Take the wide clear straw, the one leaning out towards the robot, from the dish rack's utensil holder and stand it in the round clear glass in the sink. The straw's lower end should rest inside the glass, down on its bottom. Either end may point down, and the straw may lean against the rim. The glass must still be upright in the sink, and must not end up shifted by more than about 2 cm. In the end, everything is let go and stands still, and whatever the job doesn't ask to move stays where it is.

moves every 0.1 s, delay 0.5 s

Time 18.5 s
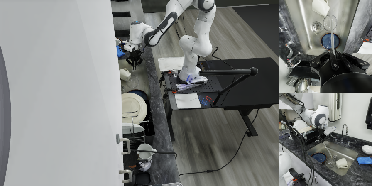C551 R491735495493598480600508505010e601622536

R493528502497500500490
R490538505498500502490
R489543505498500502490
R491537505498501503490
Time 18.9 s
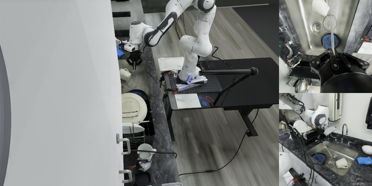C551 R491735495493598480600508505010e601622536

R492542509
R493542511502501503490
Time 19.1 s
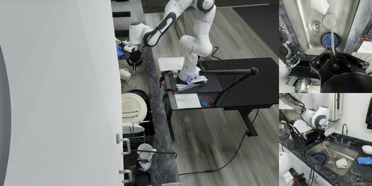C551 R492737494495597477600506505010e599622534

R495537511502501503490
R496536513503500503490
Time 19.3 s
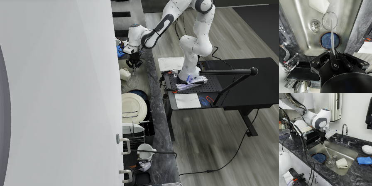C551 R491742494496597475600506505010e596622531

R496532513503500503490
R496528512502501503490
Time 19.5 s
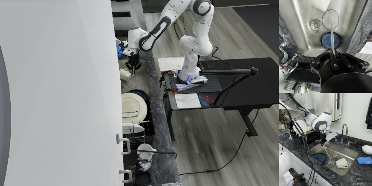C551 R490747494496596473600506505010e593622526

R495524511503501503490
R495520510503501503490
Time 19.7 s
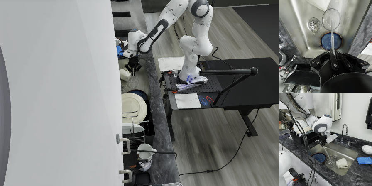C551 R489752494496596472600506504010e590623522

R495515509503501503490
R494512509502501503490
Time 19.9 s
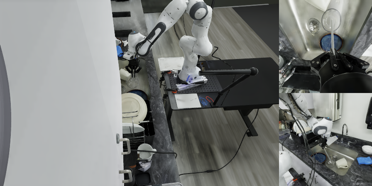C551 R489756495496596472600506505010e587624518

R494511509502501503490
R494511510502501502490
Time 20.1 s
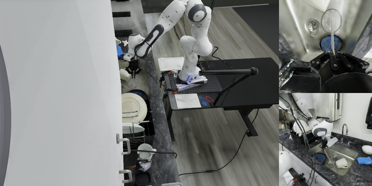C551 R490761496496596472600506505010e584625514

R495512510502501502490
R495512509502501502490
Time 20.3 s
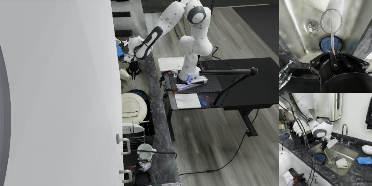C551 R490764496496596472600506505010e583626512

R496509509502501502490
R496506509503501502490
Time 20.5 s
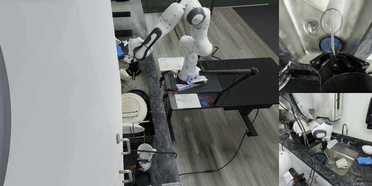C551 R490765496496596472600506505010e582626510

R496503508502502502490
R496502508502502503490
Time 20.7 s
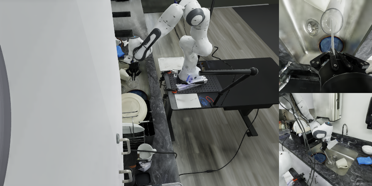C551 R489767496496596472600506505010e581627509

R496502508502502503490
R497502508502502503490
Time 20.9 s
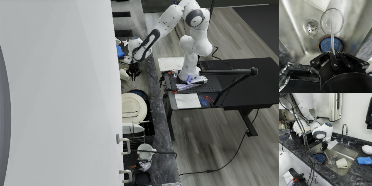C551 R489768496496596472600506505010e580628508

R499502507
R501502505
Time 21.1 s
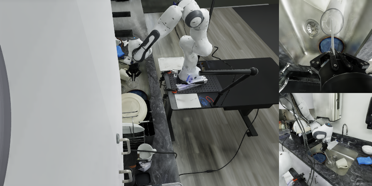C551 R489769496496596472600506506010e579628507

R503502503
R503501501
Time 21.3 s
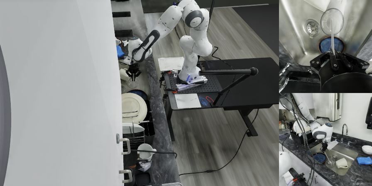C551 R489769496496596472600506505010e579628507

R502500500
hold
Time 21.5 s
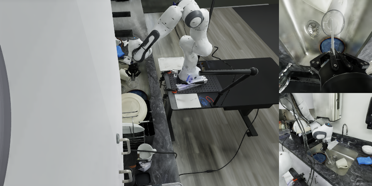C551 R488769497494596473600507505010e579628507

R501498499
R501498499
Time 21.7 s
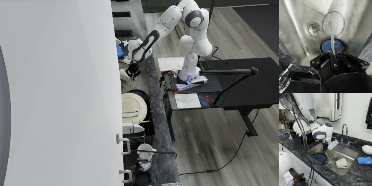C551 R488769498493596474600508504010e579628507

R501498499
R501498499
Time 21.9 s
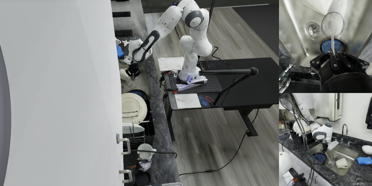C551 R488770498493596474600508504010e579628507

R501498499
R501498499
R501498499
hold
R500499500500499500525
R500499500500499500525
R500500500500500499524
R500500501500500499515
R500501501500500499506
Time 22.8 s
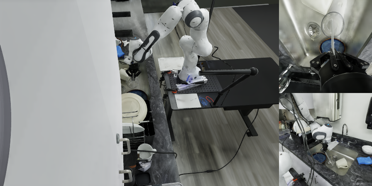C551 R488769498493596474600508504010e579628507

hold
hold
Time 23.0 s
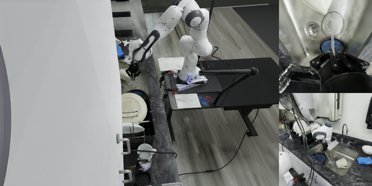C551 R488769498493596474600508504015e579628508

hold
hold
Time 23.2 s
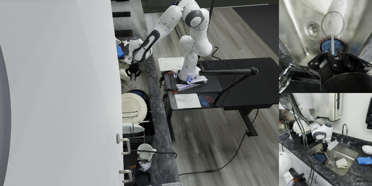C551 R488769498493596474600509504032e579628508

hold
hold
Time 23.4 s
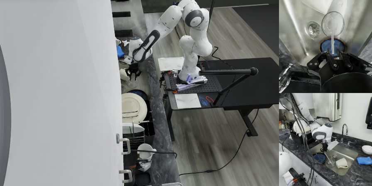C551 R488769498493596474600509504035e579628508

hold
R501485502500500499516
R501469506500500500516
R502450509500500500531
R503436508498501500522
R507428506496502500533
R510427504496502500525
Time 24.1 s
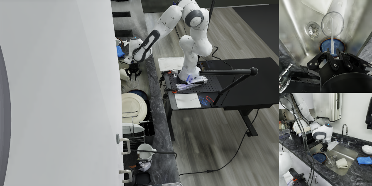C551 R488769498493596474600508504036e580628508

R510447501496502500516
R509467499496502501508
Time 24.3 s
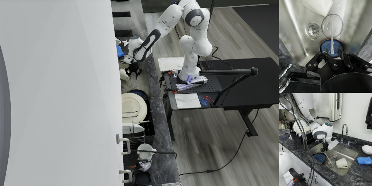C551 R488766500494597476600508506050e581627510

R507486497497502500500
R507498496
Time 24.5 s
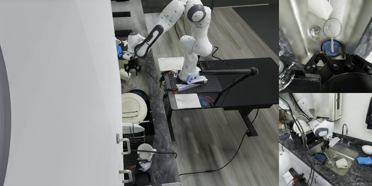C551 R487758503494597478600507506067e586624517

R506502496
R504502496
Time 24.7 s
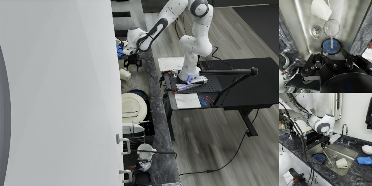C551 R488748504494597477600508506084e592623526

R503500496
R501499496
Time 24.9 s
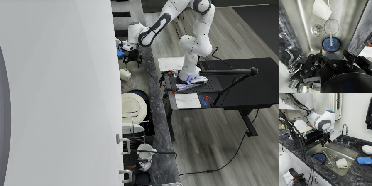C551 R488742504493596474599509505088e596622532

R500499497
R500498498
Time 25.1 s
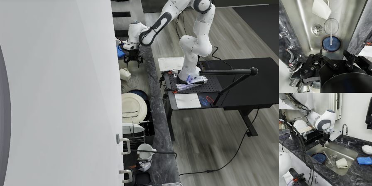C551 R489742504493596473600509505088e597622533

hold
hold
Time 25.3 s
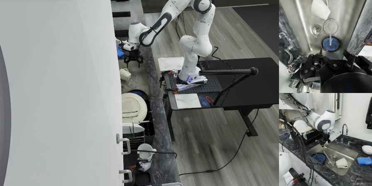C551 R489743504494596474600508504088e597622533

hold
hold
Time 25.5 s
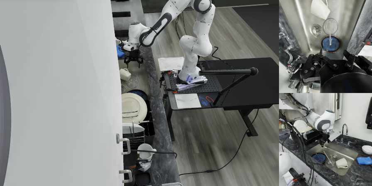C551 R490743504494596474600507504088e597622533

hold
hold
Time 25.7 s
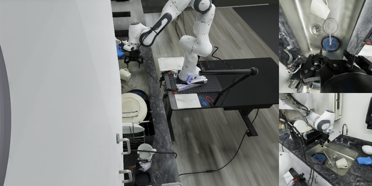C551 R490743503494596474600507504088e597622533

hold
hold
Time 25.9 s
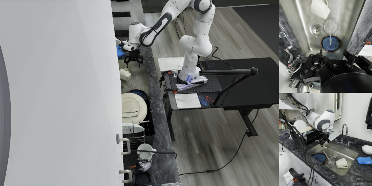C551 R490742503494596474600508504088e597622533

hold
hold
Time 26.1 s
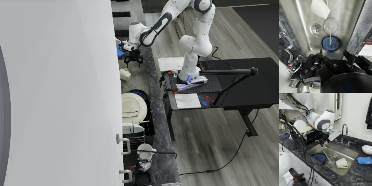C551 R490742503493596474600508504088e597622534

hold
hold
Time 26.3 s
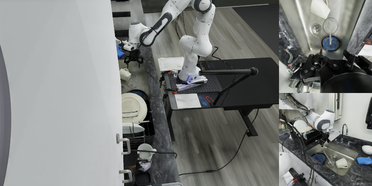C551 R490742503494596474600508504088e597622534

hold
hold
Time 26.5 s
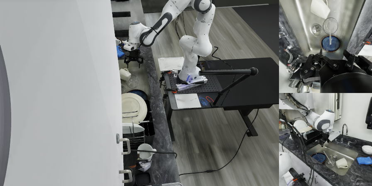C551 R490742503494596474600508504088e597622534

hold
hold
